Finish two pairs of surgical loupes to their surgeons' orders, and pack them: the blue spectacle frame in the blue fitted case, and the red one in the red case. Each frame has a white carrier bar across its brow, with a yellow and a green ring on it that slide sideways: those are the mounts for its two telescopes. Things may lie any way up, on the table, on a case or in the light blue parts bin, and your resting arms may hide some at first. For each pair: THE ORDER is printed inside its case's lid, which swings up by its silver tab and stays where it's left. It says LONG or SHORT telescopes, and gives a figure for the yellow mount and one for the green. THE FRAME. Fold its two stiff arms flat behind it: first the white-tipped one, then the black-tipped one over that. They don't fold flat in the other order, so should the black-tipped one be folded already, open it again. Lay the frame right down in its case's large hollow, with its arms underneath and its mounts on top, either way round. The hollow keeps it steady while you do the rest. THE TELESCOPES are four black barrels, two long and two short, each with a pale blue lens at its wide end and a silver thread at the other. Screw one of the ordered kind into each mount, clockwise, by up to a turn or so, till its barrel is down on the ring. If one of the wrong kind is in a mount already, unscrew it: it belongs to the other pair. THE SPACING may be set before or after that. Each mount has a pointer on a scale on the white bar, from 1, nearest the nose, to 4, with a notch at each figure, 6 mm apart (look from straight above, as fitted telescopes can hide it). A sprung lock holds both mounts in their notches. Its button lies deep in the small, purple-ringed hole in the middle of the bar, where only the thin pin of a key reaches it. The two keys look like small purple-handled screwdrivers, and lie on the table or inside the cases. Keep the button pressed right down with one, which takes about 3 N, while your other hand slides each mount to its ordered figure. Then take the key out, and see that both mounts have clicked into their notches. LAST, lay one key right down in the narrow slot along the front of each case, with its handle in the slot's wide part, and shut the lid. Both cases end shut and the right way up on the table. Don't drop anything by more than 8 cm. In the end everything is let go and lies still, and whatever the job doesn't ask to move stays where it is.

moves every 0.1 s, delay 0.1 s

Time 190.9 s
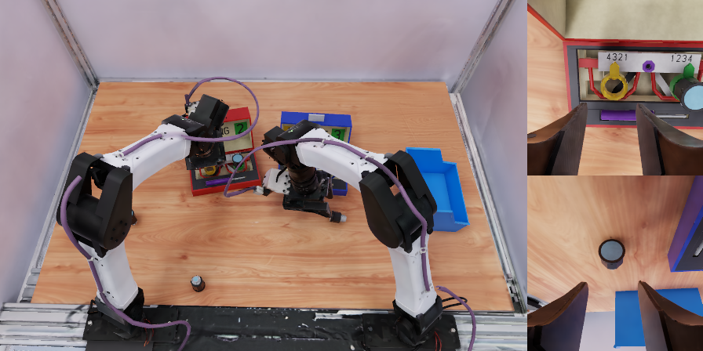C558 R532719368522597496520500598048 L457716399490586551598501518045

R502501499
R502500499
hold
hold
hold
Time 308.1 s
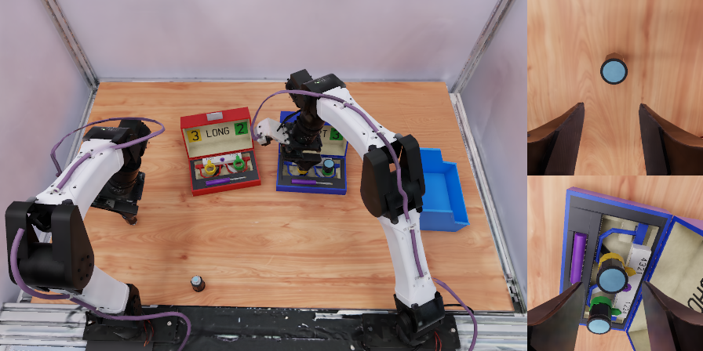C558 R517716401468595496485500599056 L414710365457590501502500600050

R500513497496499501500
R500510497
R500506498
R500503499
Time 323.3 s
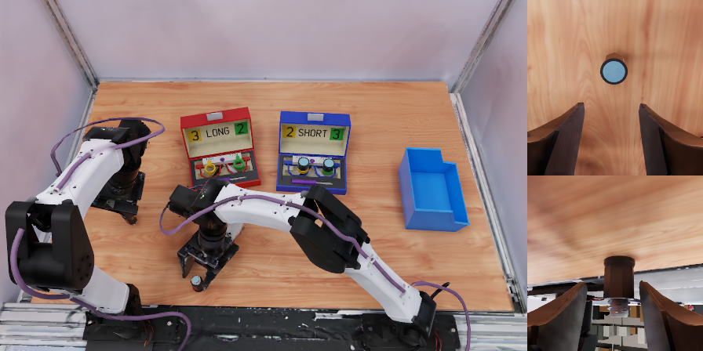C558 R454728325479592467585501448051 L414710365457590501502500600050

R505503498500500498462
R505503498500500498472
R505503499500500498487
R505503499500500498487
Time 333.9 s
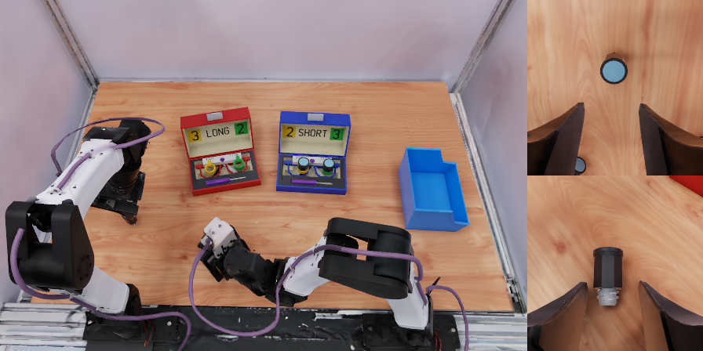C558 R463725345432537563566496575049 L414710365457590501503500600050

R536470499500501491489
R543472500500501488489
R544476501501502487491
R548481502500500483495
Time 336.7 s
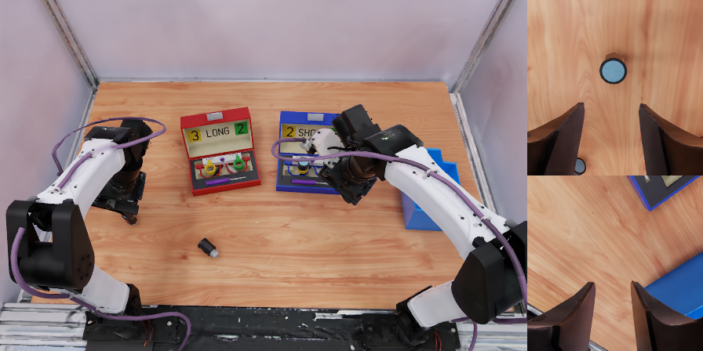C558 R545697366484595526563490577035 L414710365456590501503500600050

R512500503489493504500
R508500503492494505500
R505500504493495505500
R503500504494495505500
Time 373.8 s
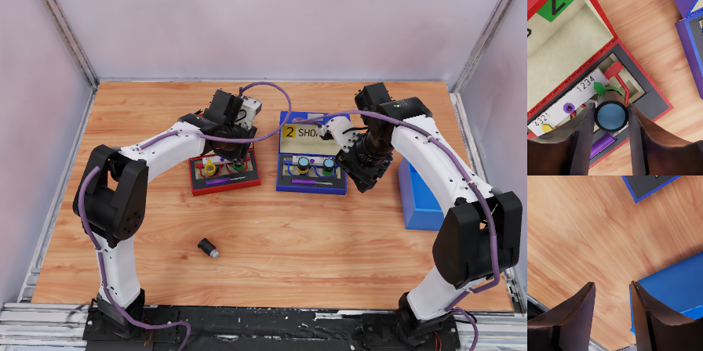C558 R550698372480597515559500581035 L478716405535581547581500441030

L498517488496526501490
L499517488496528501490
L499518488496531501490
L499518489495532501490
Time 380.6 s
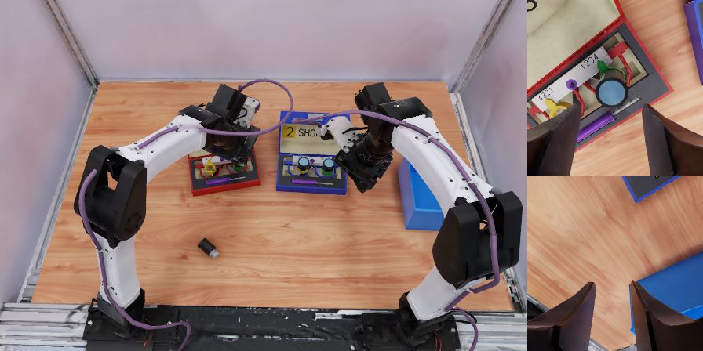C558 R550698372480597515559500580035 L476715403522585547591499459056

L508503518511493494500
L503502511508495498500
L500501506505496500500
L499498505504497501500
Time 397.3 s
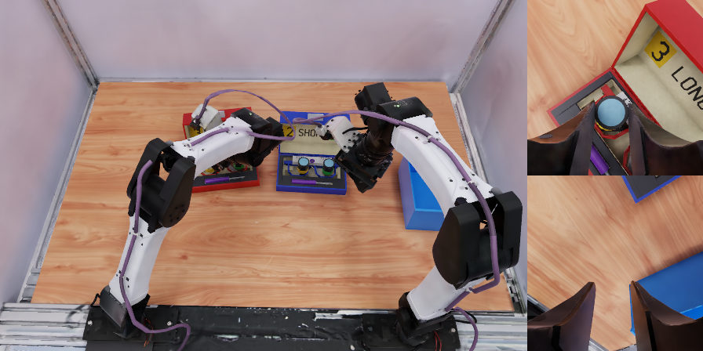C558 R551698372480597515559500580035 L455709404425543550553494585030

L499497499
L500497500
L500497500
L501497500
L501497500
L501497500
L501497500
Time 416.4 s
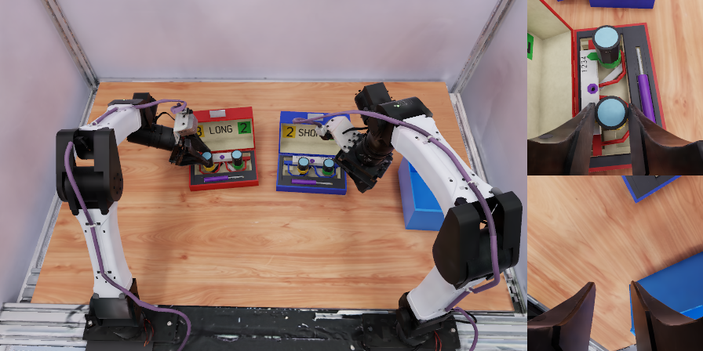C558 R551698372480597515559500580035 L459714404592540499497504400030

hold
hold
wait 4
L500500500500500500520
L500500500500500500520
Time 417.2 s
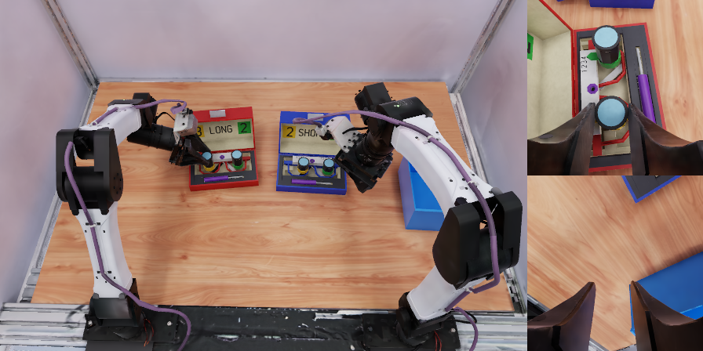C558 R551698372480597515559500580035 L458714404592540499497504400031

L500499500500500500517
L503491502503500497500
L504486502504500496500
L504486502504500496500
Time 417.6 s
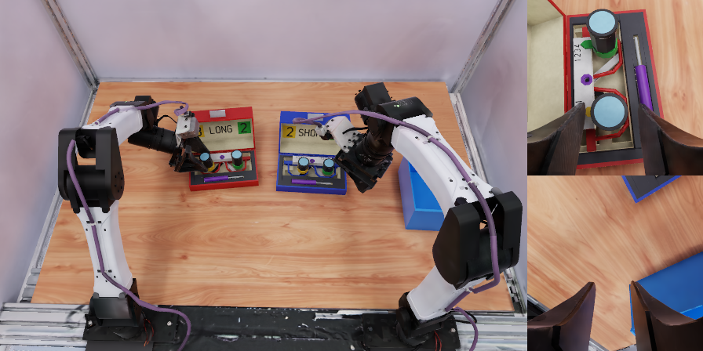C558 R551698372480597515559500580035 L458718403590543498497500400049

L504486502504500496500
L504486502504500496500
L503487502504500496500
L503480499501500497500
L502476496498500498500
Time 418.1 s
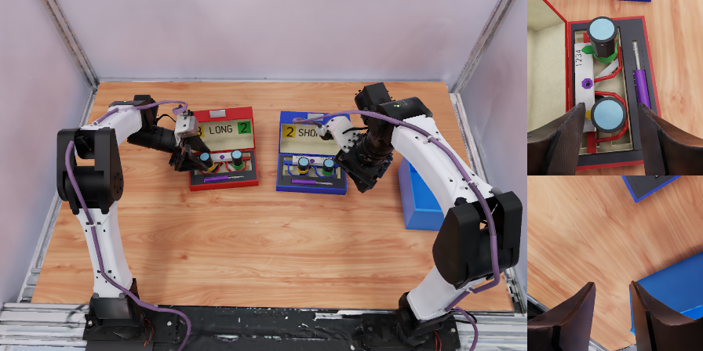C558 R551698372480597515559500580035 L458715403591541499498502400049

L501473495497501499500
L500470497
L498474496493499505500
L497480491487497510500
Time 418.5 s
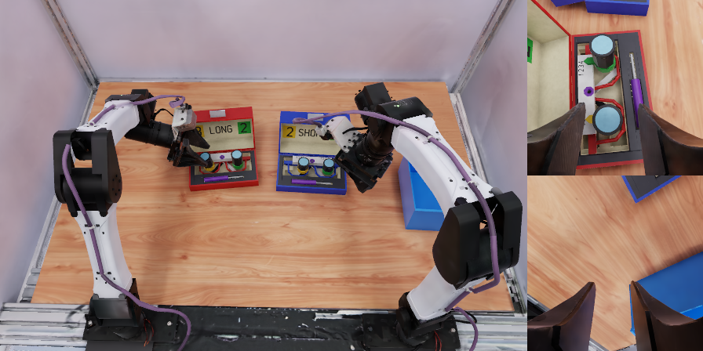C558 R551698372480597515559500580035 L458708402592540498498501400049

L494481485476492517507
L491483482468488523507
L491486481462484528508
L490489481459480531500
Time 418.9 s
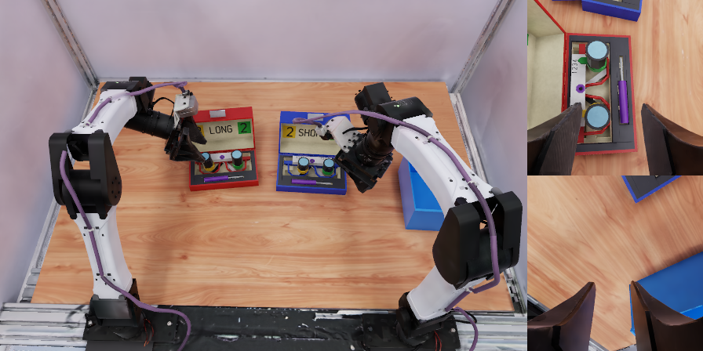C558 R551698372480597515559500580035 L458700400585552496510476403057

L489497483459476533500
L488504486458473535500
L488512489460469535500
L487517492461466536500
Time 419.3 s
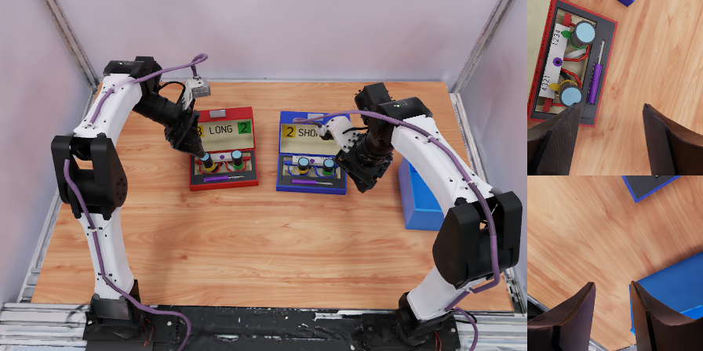C558 R551698372480597515559500580035 L457695398573568494535456417058

L487521493464463536500
L486520496467461537500
L486518497472459537500
L486517499476457537500
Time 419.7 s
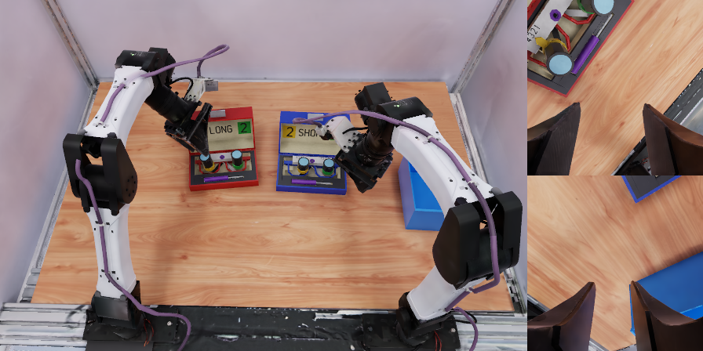C558 R551698372480597515559500580035 L457696396554584493571450450058

L487517502481455536500
L488516507486453535500
L489517513492452533500
L489516517497450532500
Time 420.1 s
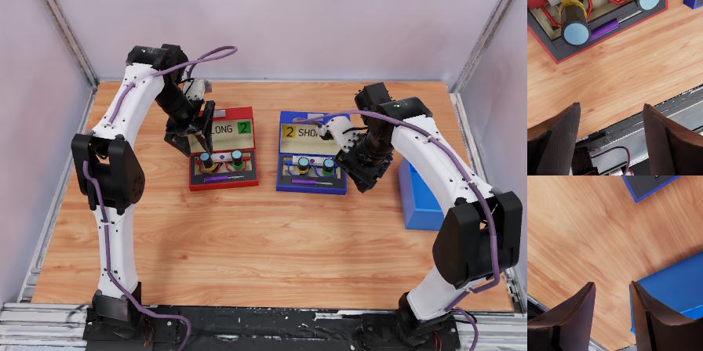C558 R551698372480597515559500580035 L456697395532595495594468491058

L489516518502449531500
L489513519506449530500
L489514519510448528500
L488511519514448527500
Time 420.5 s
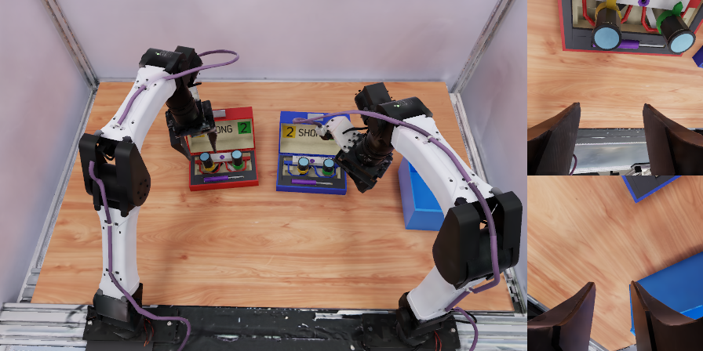C558 R551698372480597515559500580035 L457701396509600501594491534058

L489512523518448525500
L490515529521448524500
L491520531522454521500
L490523530522460519500
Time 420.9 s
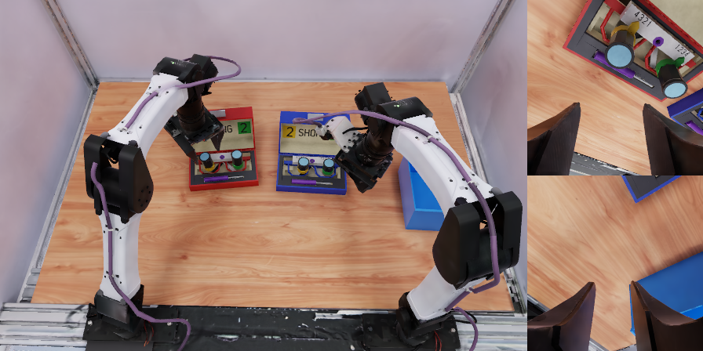C558 R551698372480597515559500580035 L458706399486598512567500574058

L490524524517473514500
L491521520513483510500
L491519518511491508500
L490518516509495508500
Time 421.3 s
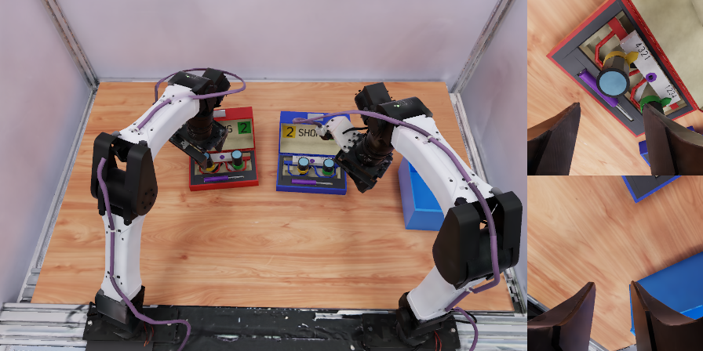C558 R551698372480597515559500580035 L458713401480597515554498584058

L488512510506497509500
L487505505504498510500
L486500505503499510500
L486500505503499510500
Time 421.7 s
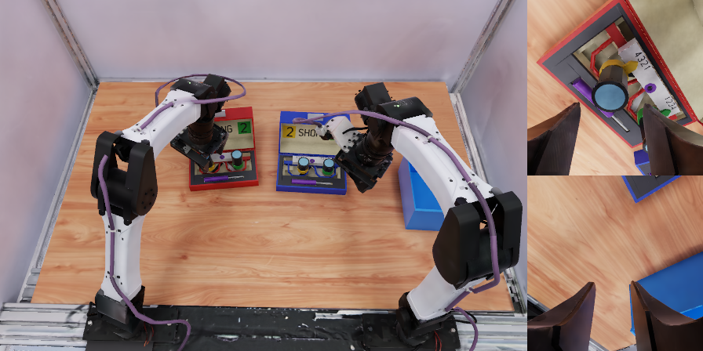C558 R551698372480597515559500580035 L458717401480597515552498585058

L486500505503500510500
L486500505503500510500
L486500505503500510500
L486500504503500510500
L487500504503500509500
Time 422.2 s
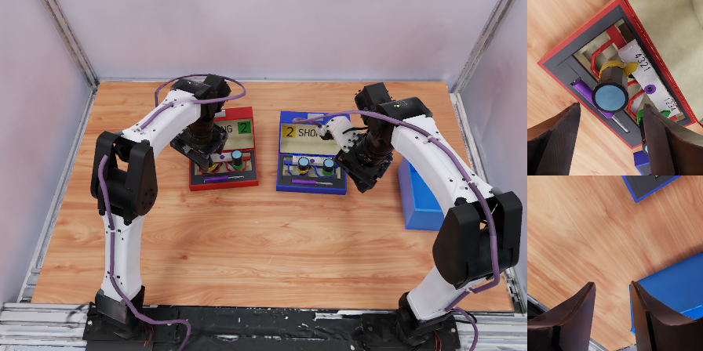C558 R551698372480597515559500580035 L458716402478596516552498585058

L489500503502500508500
L492501502502500506500
L495501501501500505500
L498501501
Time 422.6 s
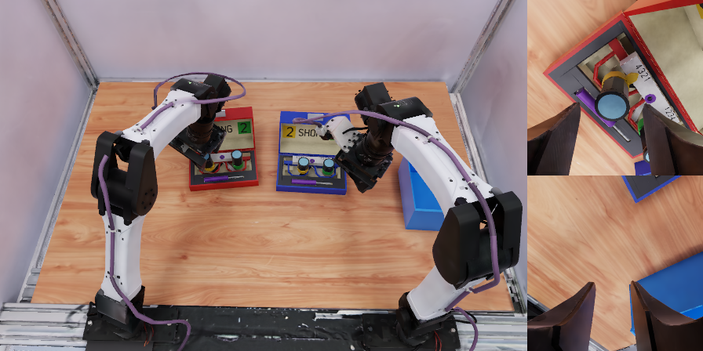C558 R551698372480597515559500580035 L455716403472594518552499585058

hold
hold
hold
hold
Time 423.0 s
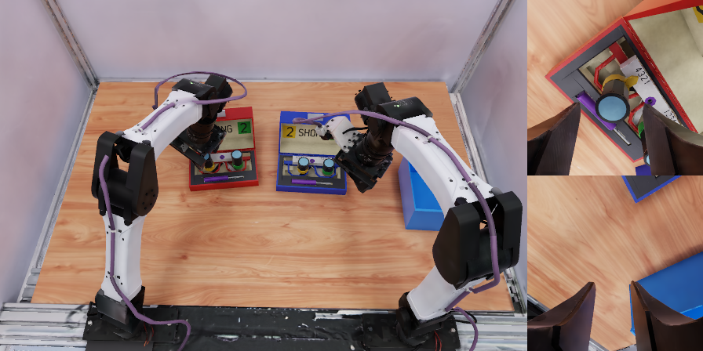C558 R551698372480597515559500580035 L455716403471594519552499585058

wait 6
L498502502
L496502504
L493502505
L494502506
L495501505
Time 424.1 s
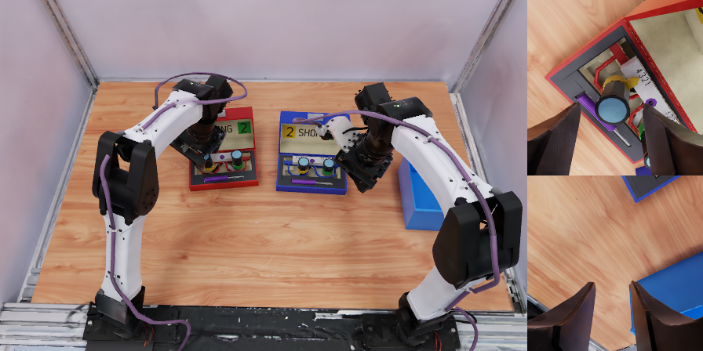C558 R551698372480597515559500580035 L455717403471594518552500586058

L496500504
L498500503
L498500502
L499500502
L499500502
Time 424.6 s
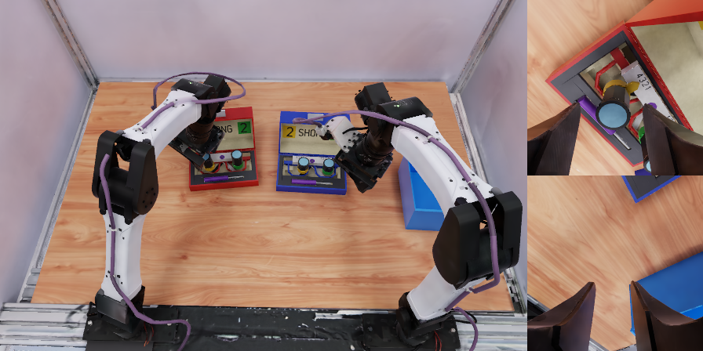C558 R551698372480597515559500580035 L454717403471594518552500586058

hold
hold
hold
L501499502
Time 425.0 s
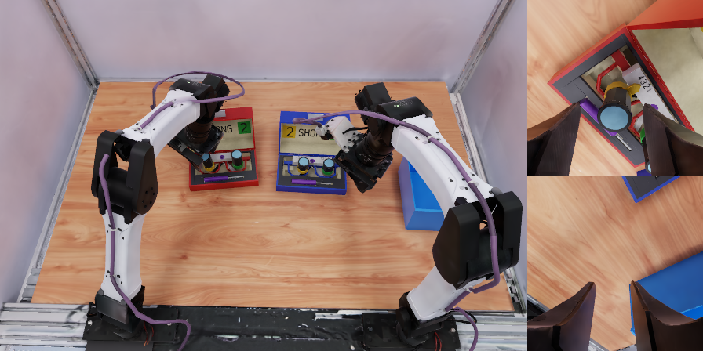C558 R551698372480597515559500580035 L453717403471594517552501585058

L501499502
hold
hold
hold
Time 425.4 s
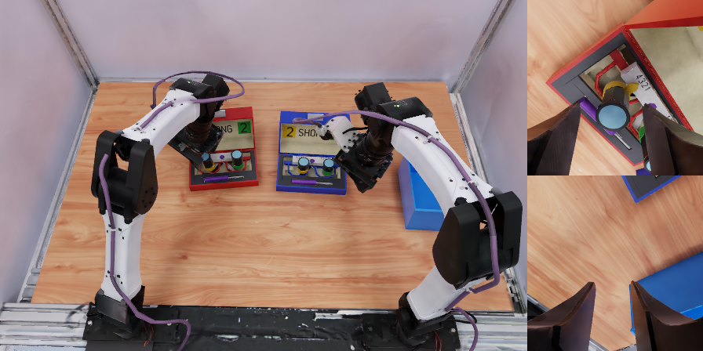C558 R551698372480597515559500580035 L454717404471594518553500585058

hold
L500500500500499500460
L500502500500499500460
L500502500500499500465
L500502499500499500484
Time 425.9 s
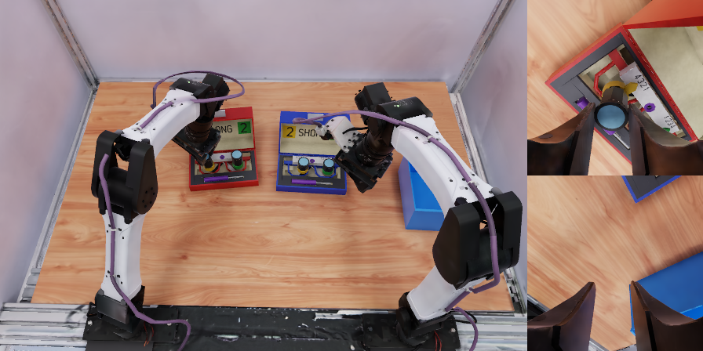C558 R551698372480597515559500580035 L454717404471594518553500585030

L500502499500499500484
L500502499500499500484
L500507499
L500509499
L501511502501499499490
L502513505502499499490
L501514502501500499490
L499514499500500500490
L499513499
L499512499
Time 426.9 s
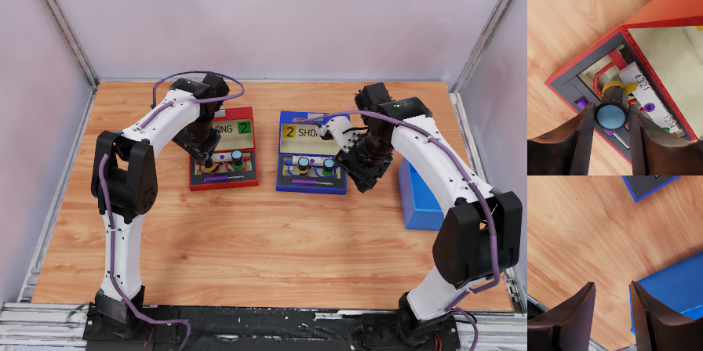C558 R551698372480597515559500580035 L454717404472594518553499585030

L501511504502503502490
L503510509505506505490
L504509509505510507490
L503509509506512509490
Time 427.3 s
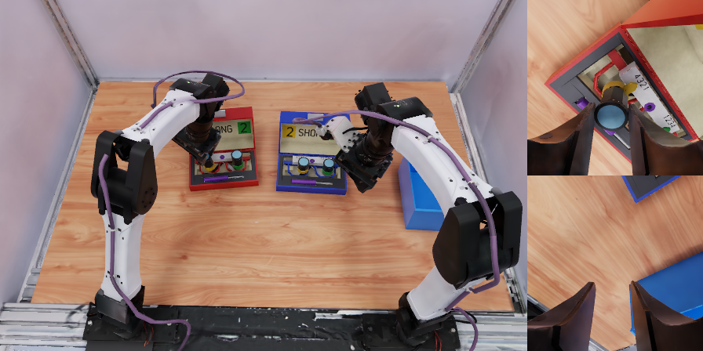C558 R551698372480597515559500580035 L454717404471594520557500582030

L503509509506513510490
L503509509506514510490
L505509508505516507490
L507509507505519504490
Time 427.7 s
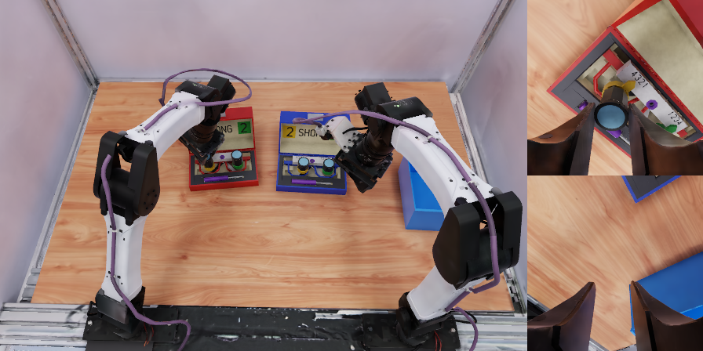C558 R551698372480597515559500580035 L455717404468591526568503573030

L507509507504523501490
L507509507504526500490
L508508507504528499490
L508508507504530499490
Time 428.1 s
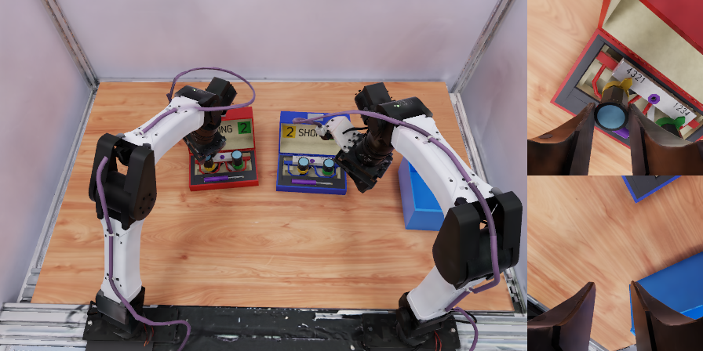C558 R551698372480597515559500580035 L455717405473590533581503559030

L509507507504531499490
L510507506503531499490
L510506506503531499490
L509505506503531499490
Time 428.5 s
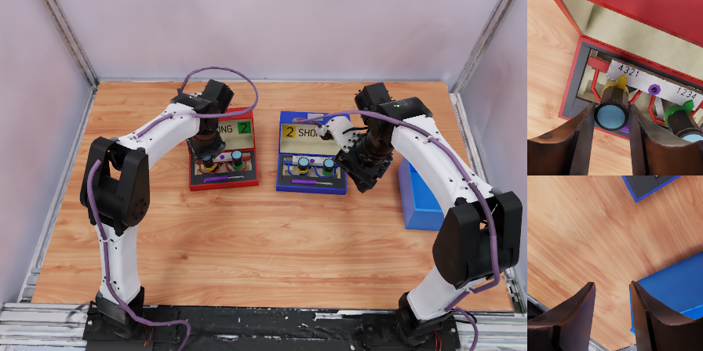C558 R551698372480597515559500580035 L455717405482590541595505531030

L509505506503529498490
L508504505503527498490
L508504505503526498490
L508504505504526498490
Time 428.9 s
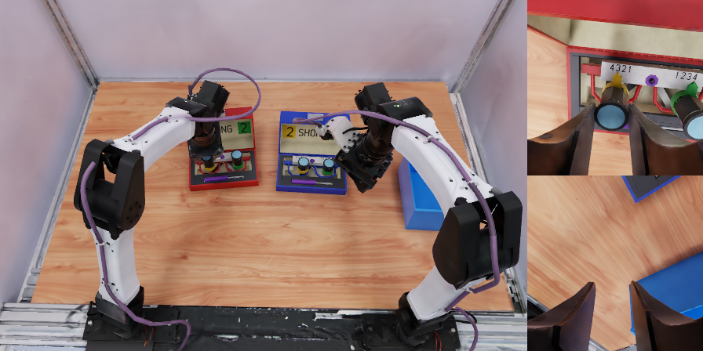C558 R551698372480597515559500580035 L456717405491590543599505510030

L508503504504526498490
L508503504504525497490
L508503504504525497490
L508502504504525498490
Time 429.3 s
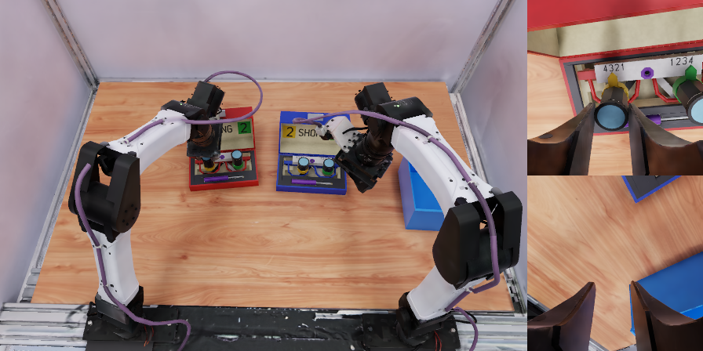C558 R551698372480597515559500580035 L456717406502590544599505486030

L508502503504525498490
L508503503504526498490
L507503500502526498490
L506504497501526498490
